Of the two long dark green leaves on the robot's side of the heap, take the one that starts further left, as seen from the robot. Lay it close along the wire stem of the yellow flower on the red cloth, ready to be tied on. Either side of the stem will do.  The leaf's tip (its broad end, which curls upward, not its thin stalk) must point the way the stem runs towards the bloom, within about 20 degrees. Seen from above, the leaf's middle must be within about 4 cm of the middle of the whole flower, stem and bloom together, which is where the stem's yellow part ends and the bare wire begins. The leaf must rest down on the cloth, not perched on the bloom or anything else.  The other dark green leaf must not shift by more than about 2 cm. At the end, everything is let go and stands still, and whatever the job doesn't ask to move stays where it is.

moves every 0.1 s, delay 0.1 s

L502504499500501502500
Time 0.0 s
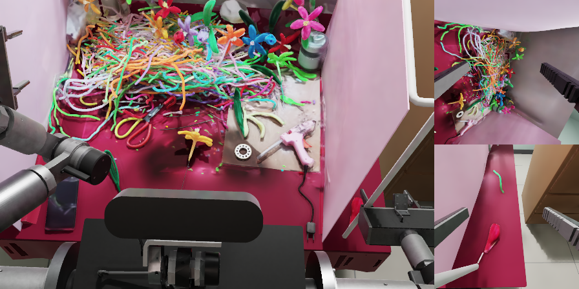C562 R596761355504562578600498496092e605739229 L405692398505563578501422563092e428704351

L503506498500502503500
L507515496498504507494
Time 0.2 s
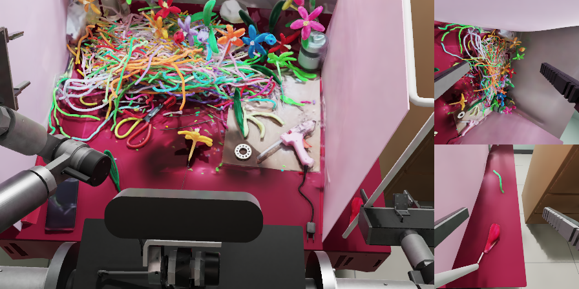C562 R596761355504562578600498496092e605739229 L405693398504563577503423563092e428705351

L510522494497506510494e512521485
L514534491496509514489e515532477
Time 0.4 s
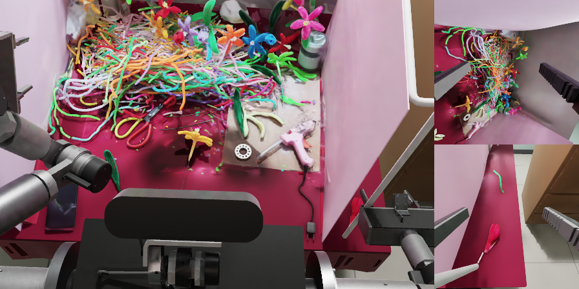C562 R596761355504562578600498496092e605739229 L406696397503565576511424564089e429709349

L517541488496511517492
L519546487495512519488
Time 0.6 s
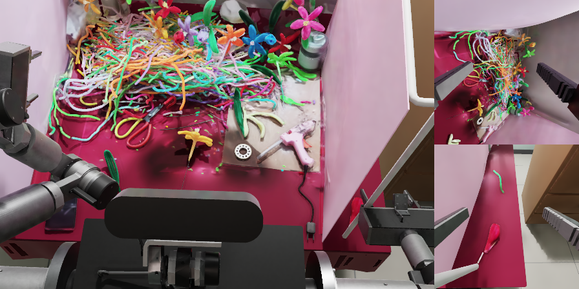C562 R596761355504562578600498496092e605739229 L410704395501567574524428565082e431716343

L520550486495513521490
L521552485495514522487
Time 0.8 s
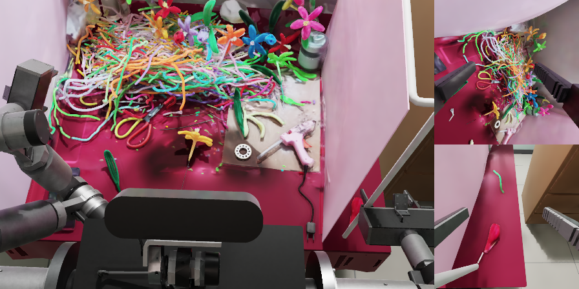C562 R596761355504562578600498496092e605739229 L414714392497569572541435564074e431727335

L521552485494513522490e490546446
L520552485494513522487e487540446
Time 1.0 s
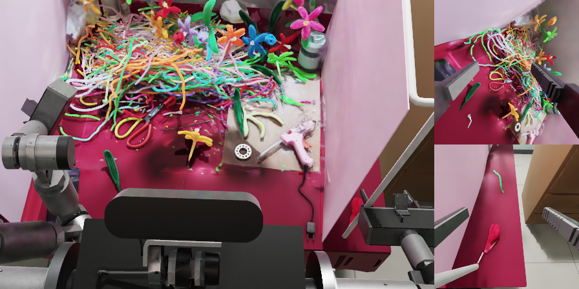C562 R596761355504562578600498496092e605739229 L418725389493570571558445560066e428738325

L520552485494513521490
L520552485494514521487
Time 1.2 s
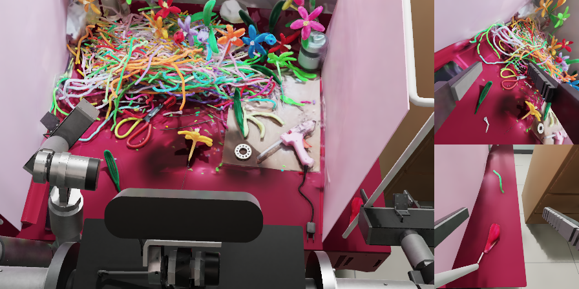C562 R596761355504562578600498496092e605739229 L422736386488571569572458556058e424746313

L520551485494514522490
L517546487495512520489e484514460
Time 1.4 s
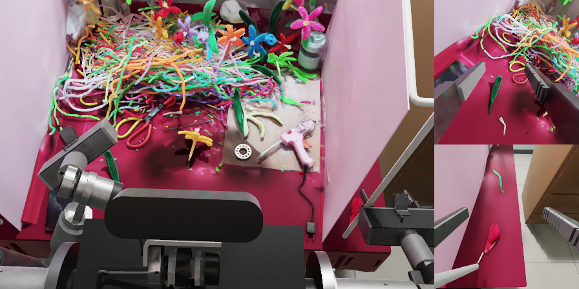C562 R596761355504562578600498496092e605739229 L426747382483571568583473549049e419751304

L514541490496510517492e491510464
L511540492497507511500
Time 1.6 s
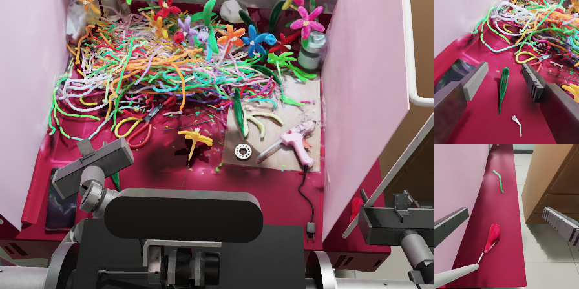C562 R596761355504562578600498496092e605739229 L430756380479571568590487542043e415754296

L510540493498504506500
L508537495499503504500e495503471
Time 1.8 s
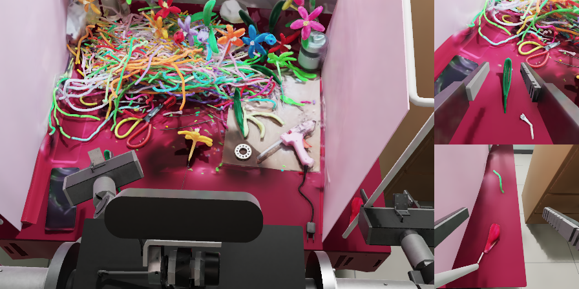C562 R596761355504562578600498496092e605739229 L432765378476570567592494538041e412755290

L506534496499503504500e499502471
L504524497499502503500
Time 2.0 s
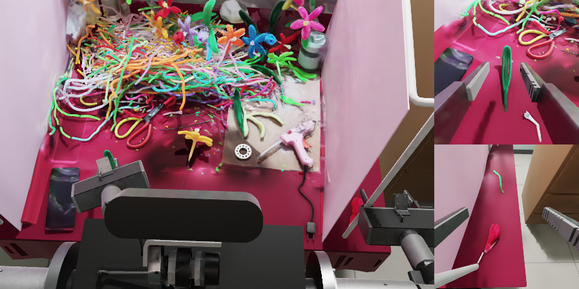C562 R596761355504562578600498496092e605739229 L434773377476570568593498535040e410756285

L503513499
L502505500e505499492
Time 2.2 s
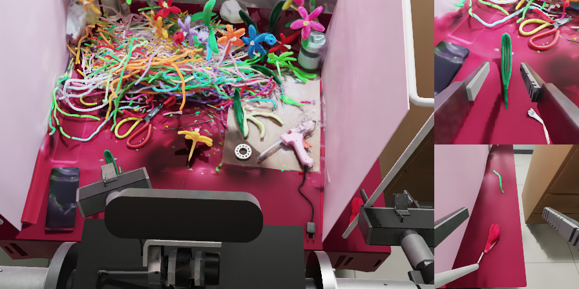C562 R596761355504562578600498496092e605739229 L434778376475570567594500534040e410756281

Le506499493
hold
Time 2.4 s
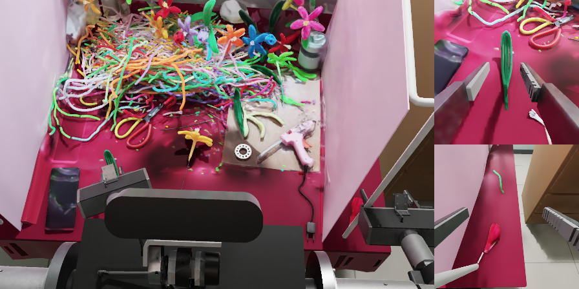C562 R596761355504562578600498496092e605739229 L434778376475570567594500534040e410756280

hold
hold
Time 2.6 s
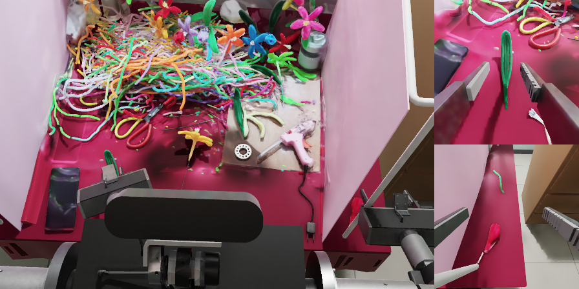C562 R596761355504562578600498496092e605739229 L434779376475570567594500534040e410756280

L499503503
L498507506
L497512511500500500495
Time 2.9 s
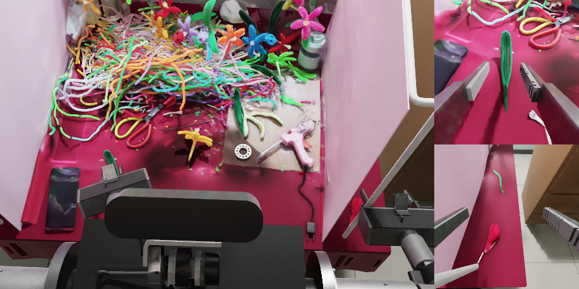C562 R596761355504562578600498496092e605739229 L434779377475570567594500534040e410756280

L495516515500500501495e502499499
L495516514500500500493e503499498
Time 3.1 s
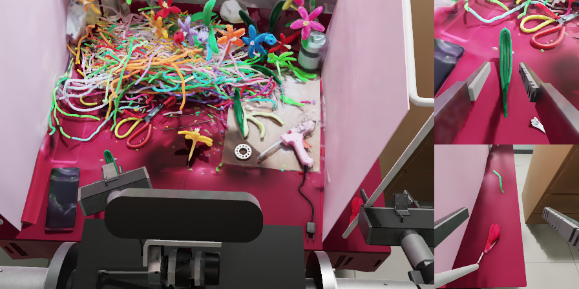C562 R596761355504562578600498496092e605739229 L433782380475569567594500534037e410756280

L497515513500500500494
L498512508
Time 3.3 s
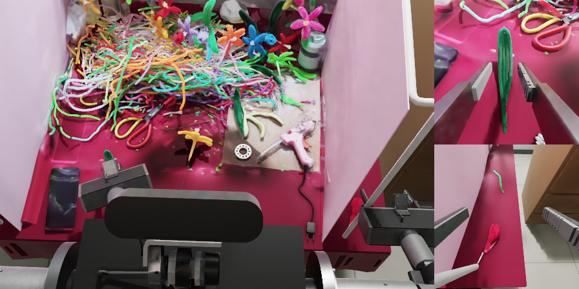C562 R596761355504562578600498496092e605739229 L433786382475569567594501534033e410756280

L499508504
L499507502
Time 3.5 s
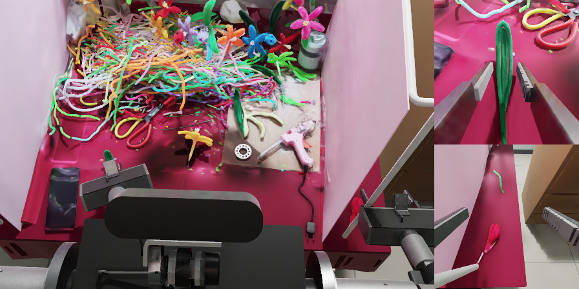C562 R596761355504562578600498496092e605739229 L432788384475570567594501534031e409756281

L499507501
L500504501500500499495
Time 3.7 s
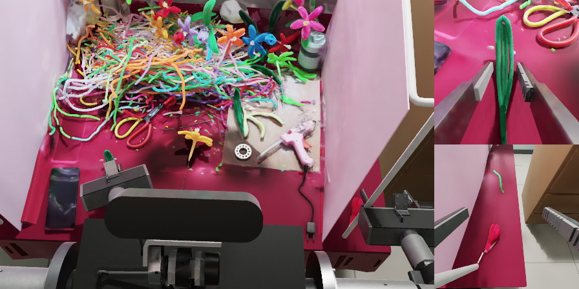C562 R596761355504562578600498496092e605739229 L432790384475569567594501534031e409756281

L500501500500500500495
L500500500500500500493
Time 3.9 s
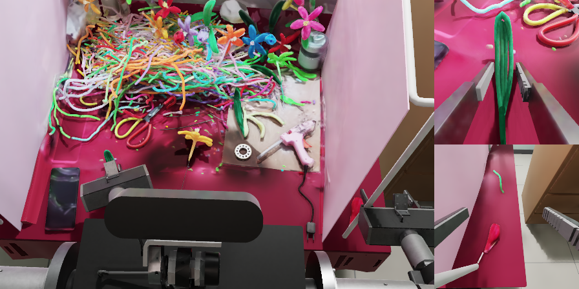C562 R596761355504562578600498496092e605739229 L432790384475570567594500534028e409756281

L500500500500500500493
L500500500500500500493
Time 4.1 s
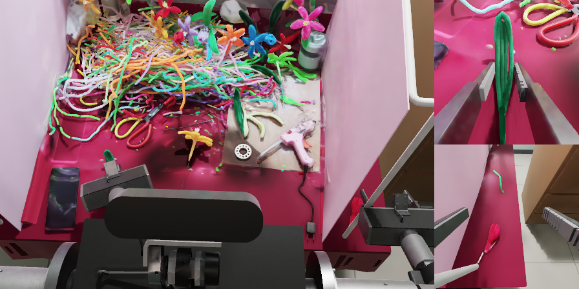C562 R596761355504562578600498496092e605739229 L432790384475569568594500534023e409756281

L501500500500500500493
L501500500500500500493
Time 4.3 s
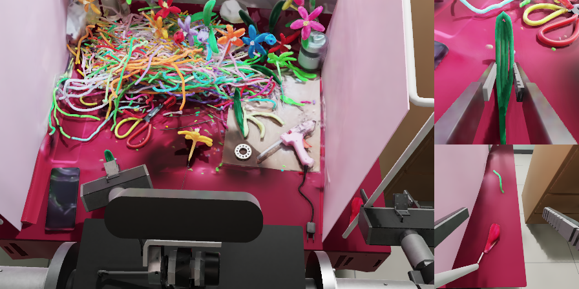C562 R596761355504562578600498496092e605739229 L432790384475569568594500534019e409756281

L500499500500500500493
L500500500500500500493
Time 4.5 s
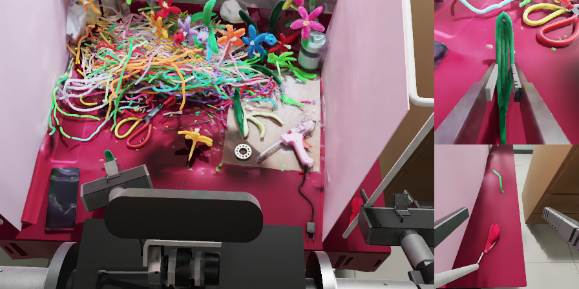C562 R596761355504562578600498496092e605739229 L432790384475569568594500534016e409756281

L500500500500500500495
L500500500500500500495
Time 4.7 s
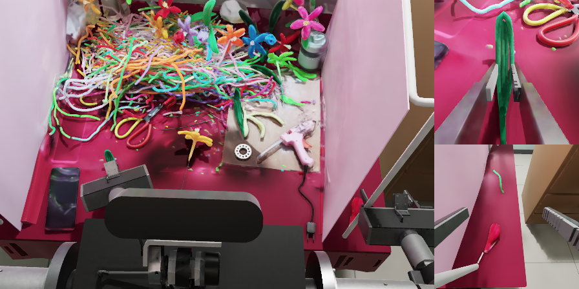C562 R596761355504562578600498496092e605739229 L432790384475569568594500534016e409756281

L500500500500500500506
hold
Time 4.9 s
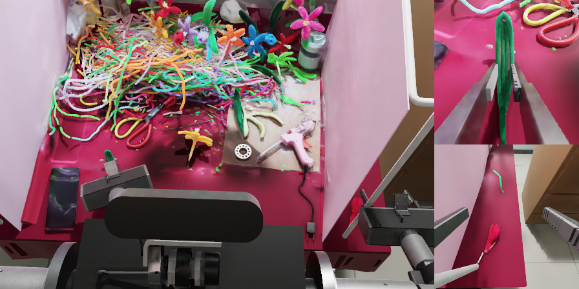C562 R596761355504562578600498496092e605739229 L432790384475569568594500534016e409756281

hold
hold
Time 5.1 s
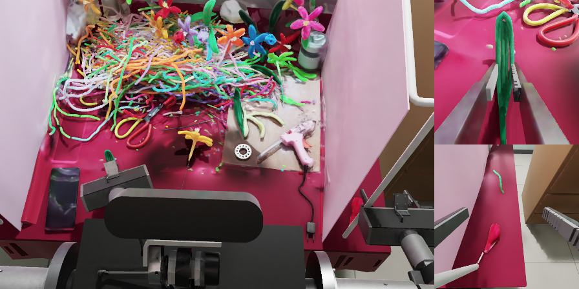C562 R596761355504562578600498496092e605739229 L432790384475569568594500534016e408756281

L502496501500502500500
L503493501500503500500
L506485500500507500500
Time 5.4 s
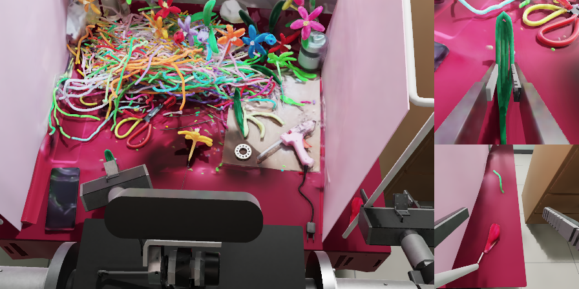C562 R596761355504562578600498496092e605739229 L432790384476570568594501533016e408756281

L510477501500511500500
L522477503500515500500
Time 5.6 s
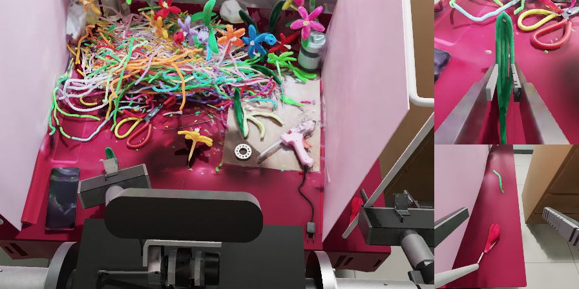C562 R596761355504562578600498496092e605739229 L434786384480570569596501527016e407757281

L533479504500518500500
L543487505500518500500e509499506
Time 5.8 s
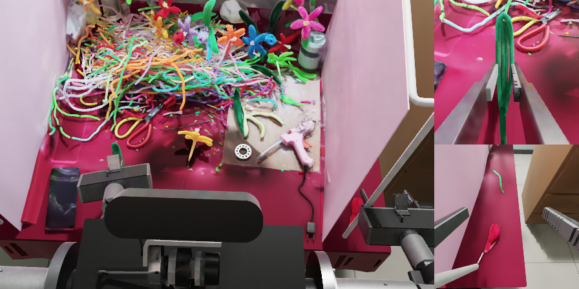C562 R596761355504562578600498496092e605739229 L439781385489570571599501515016e407757283

L549496505500517500500e515498504
L548499504500516500500
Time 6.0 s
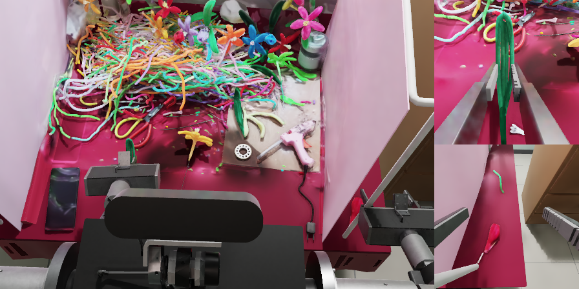C562 R596761355504562578600498496092e605739229 L449779386498570572600501502016e408756285

L544500505500516500500
L537503504500511500500
